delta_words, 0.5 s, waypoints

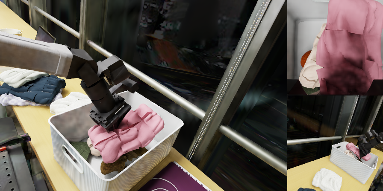R -31 407 452, 43 85 29, 70 -12 -71, 40. Camera 551, 10 48 87, 98 -21 0

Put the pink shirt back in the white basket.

R down 21 near 3 tipnear 1 tipleft 1 close 40
